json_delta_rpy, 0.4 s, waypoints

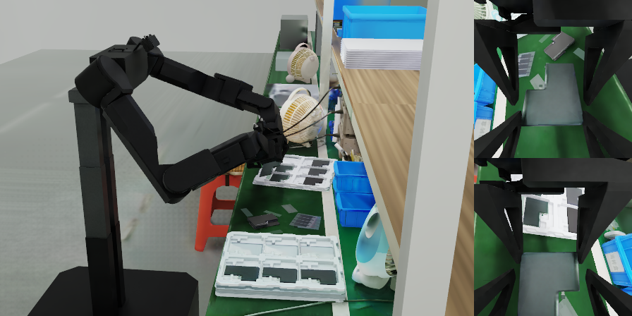R 488 37 133, 35 67 -66, 93 -15 34, 77. L 493 68 130, 8 -80 -59, -93 15 -33, 65. Camera 579 -1760 805, -11 93 -34, 99 11 0

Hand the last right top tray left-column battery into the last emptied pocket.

{"right": {"position": {"x": -0.6, "y": -2.6, "z": 0.7}, "rotation": {"roll": -0.1, "pitch": 0.1, "yaw": -0.1}, "grip": 0.78}, "left": {"position": {"x": -0.5, "y": 0.8, "z": 2.5}, "rotation": {"roll": -0.5, "pitch": 0.0, "yaw": -0.3}, "grip": 0.52}}
